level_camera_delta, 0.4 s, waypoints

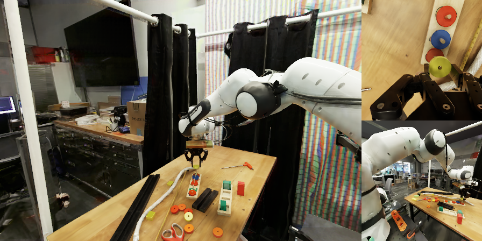R 66 479 921, -2 100 1, -100 -2 0, 36. Camera 561, -1 22 97, 100 5 0

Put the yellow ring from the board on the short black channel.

R522486334499481498485
